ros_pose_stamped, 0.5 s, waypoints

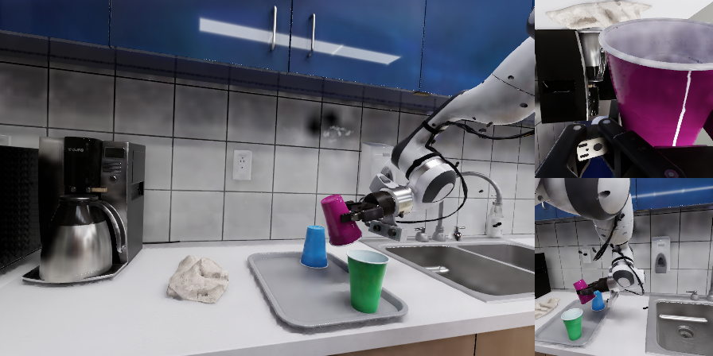R 555 68 189, 1 97 -23, -100 1 1, 72. Camera -61 439 311, 96 -28 -4, -27 -96 5
pose: {position: {x: 0.5548, y: 0.0685, z: 0.1886}, orientation: {x: -0.550, y: 0.557, z: 0.440, w: 0.440}}
gripper: {position: 0.0724}

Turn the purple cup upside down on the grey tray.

pose: {position: {x: 0.5691, y: 0.0969, z: 0.1151}, orientation: {x: -0.537, y: 0.541, z: 0.455, w: 0.460}}
gripper: {position: 0.0726}
